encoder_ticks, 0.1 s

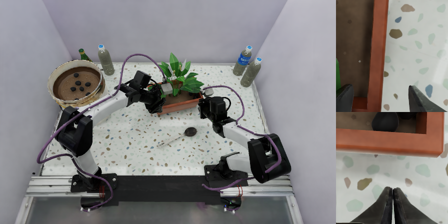R joints 13 68 22 16 -2 -1, 323 -222 77, 84 24 -49, 27 -96 0, 0. L joints -38 100 76 -26 27 27, 311 -13 130, 18 -71 -68, -97 -26 2, 44. Camera -204 10 951, 50 -6 -86, -8 -100 2
2201,2820,2301,2235,2029,2035,0,1620,3184,2911,1751,2350,2360,44

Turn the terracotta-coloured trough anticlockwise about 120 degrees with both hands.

2202,2820,2300,2236,2029,2036,0,1618,3185,2906,1757,2348,2357,45
